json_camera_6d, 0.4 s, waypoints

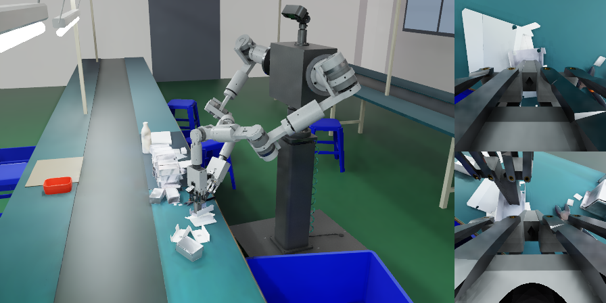R -116 221 1953, -44 88 -18, -73 -23 65, 0. L -131 260 1896, 0 94 34, -65 -26 71, 0. Camera 915, 0 -94 -34
{"right": {"position": [-0.116, 0.221, 1.953], "rotation": [-0.529, -0.413, -0.742, -0.727, -0.231, 0.647], "gripper": 0.000}, "left": {"position": [-0.131, 0.260, 1.896], "rotation": [-0.758, 0.219, -0.614, -0.652, -0.261, 0.712], "gripper": 0.000}}

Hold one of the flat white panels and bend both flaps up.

{"right": {"position": [-0.121, 0.210, 1.959], "rotation": [-0.517, -0.407, -0.753, -0.738, -0.234, 0.633], "gripper": 0.000}, "left": {"position": [-0.133, 0.259, 1.899], "rotation": [-0.756, 0.221, -0.616, -0.655, -0.259, 0.710], "gripper": 0.000}}
